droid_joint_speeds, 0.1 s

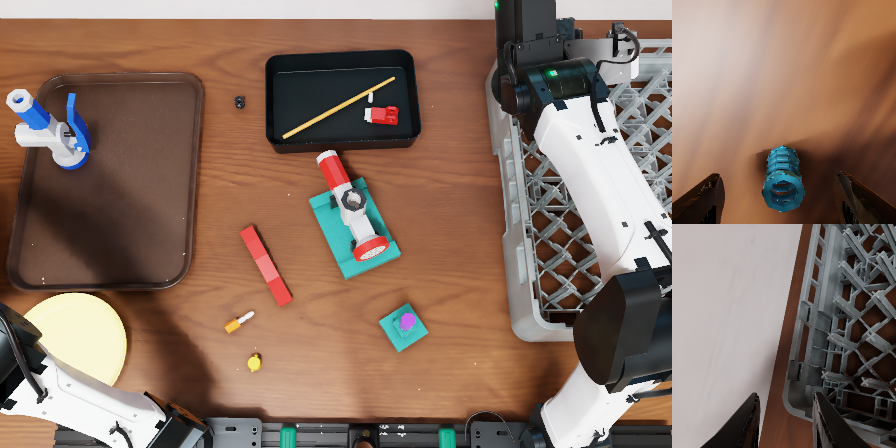R joints 13 109 98 -36 44 87, 504 -266 261, 62 -57 -53, -73 -19 -65, 24. L joints 54 118 80 -46 -12 -61, 203 604 35, -10 22 -97, 90 44 0, 51. Camera 29 38 898, 34 1 -94, 1 -100 0

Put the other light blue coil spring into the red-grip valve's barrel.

[0.00, 0.00, 0.00, 0.00, 0.00, 0.00, 0.73, 0.00, 0.00, 0.00, 0.00, 0.00, 0.00, 0.50]
